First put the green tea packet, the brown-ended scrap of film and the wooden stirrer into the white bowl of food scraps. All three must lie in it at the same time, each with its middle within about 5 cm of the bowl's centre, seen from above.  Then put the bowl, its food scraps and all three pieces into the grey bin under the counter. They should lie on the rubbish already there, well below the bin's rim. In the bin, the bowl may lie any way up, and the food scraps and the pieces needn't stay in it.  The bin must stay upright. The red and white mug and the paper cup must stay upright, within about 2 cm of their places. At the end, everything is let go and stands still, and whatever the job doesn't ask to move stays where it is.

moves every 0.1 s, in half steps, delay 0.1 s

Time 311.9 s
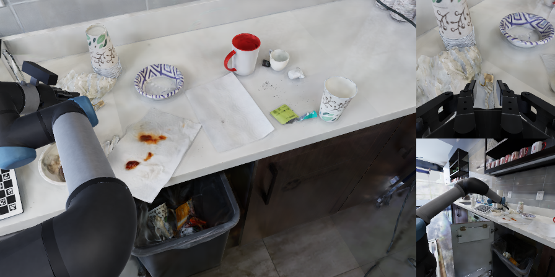C553 R414673416541566564584500446030

hold
hold
hold
hold
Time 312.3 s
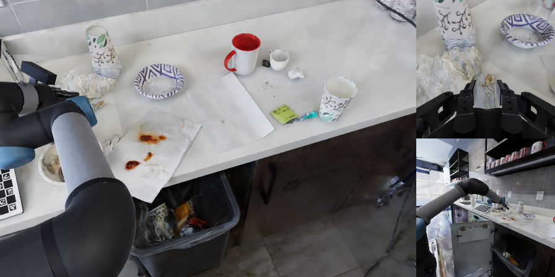C553 R413673416541565564584499446030

hold
R505510502
R508520505501504502500
R511528506
R514534509502506499500
R512530508
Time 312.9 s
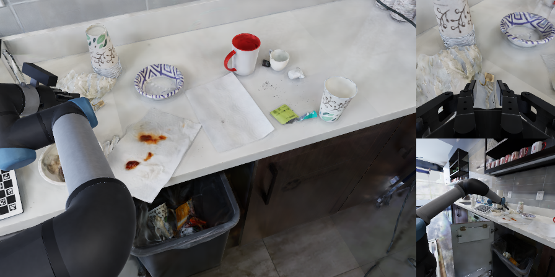C553 R414675416541565564584500446030

R514530509
R513528510502506499500
R513528512
R513526512
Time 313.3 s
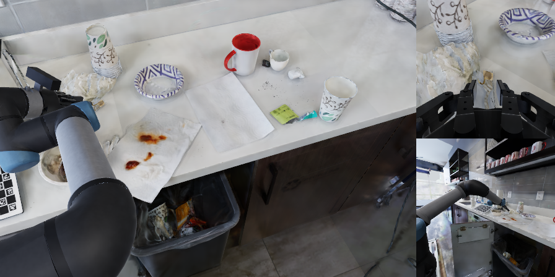C553 R415679417543565563583500444030

R513524512
R513522510500504500500
R513520510
R512518508
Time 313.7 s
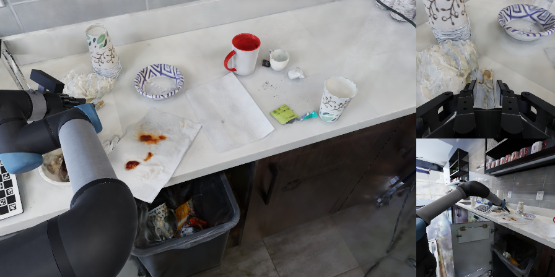C553 R416681418543565563582500443030

R512516508
R510514509
R510512509
R510512509
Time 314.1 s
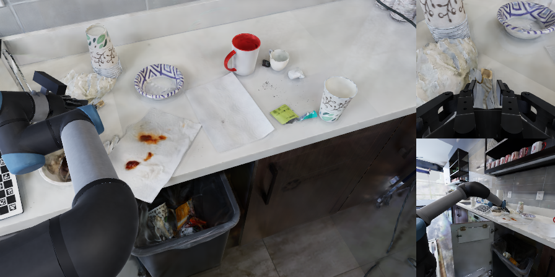C553 R416683418544565562582500443030

R508510510
R508510510
R508510510
R507508508
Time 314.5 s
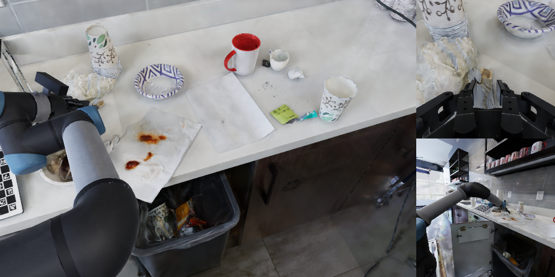C553 R417684419544565562582500442030

R507508508
R507506506
R507508506
R507508506
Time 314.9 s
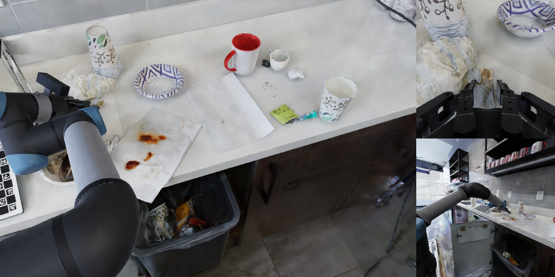C553 R417685419544565562582500442030

R507508506
R507508506
R505508507
R505508507
